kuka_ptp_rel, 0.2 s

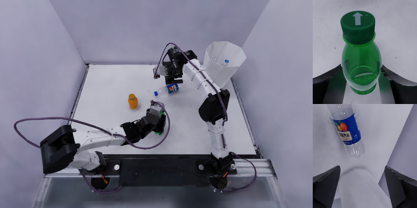R joints 26 132 137 -70 1 -75, 493 -104 183, 39 18 -90, 89 15 42, 79. L joints -63 81 40 7 -22 -27, 220 -11 118, 69 -51 -52, -49 -85 19, 50. Camera -111 10 854, 51 0 -86, 0 -100 0

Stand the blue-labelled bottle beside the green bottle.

R: PTP_REL {A1 1.67, A2 0.83, A3 -0.94, A4 0.24, A5 1.36, A6 -1.07}
R: GRIP(80.2)
L: PTP_REL {A1 0.16, A2 0.36, A3 -1.51, A4 3.99, A5 -0.59, A6 1.10}
L: GRIP(8.2)
